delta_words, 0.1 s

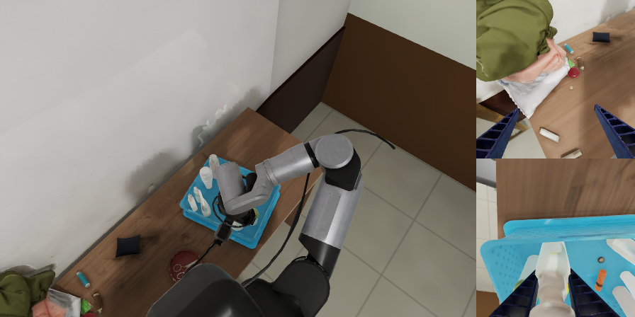R -20 980 333, 0 100 1, -89 0 46, 38. L -485 859 -167, -26 59 77, 94 0 33, 103. Camera 1063, -1 87 50, 100 2 0

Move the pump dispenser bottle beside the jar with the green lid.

R right 1 down 4 near 2 tipaway 0 close 6
